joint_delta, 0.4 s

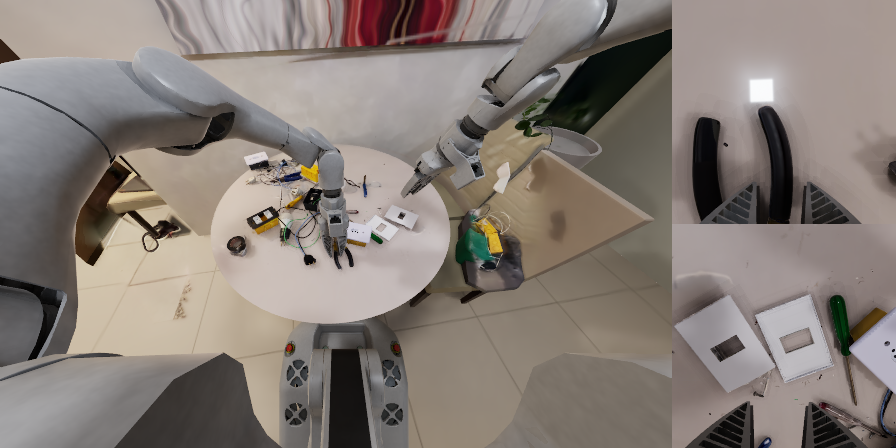R joints 92 -48 -154 -108 -52 44 6, 518 -214 210, 25 22 -94, -46 88 8, 33. L joints -47 11 135 -71 -16 -37 -54, 403 31 18, -27 -3 -96, -11 99 0, 28. Base. Head 0 51. Camera 46 25 625, 63 0 -78, 0 -100 -1

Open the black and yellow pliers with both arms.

R500500500500500500500501 L497502500497500501500472 B500500500
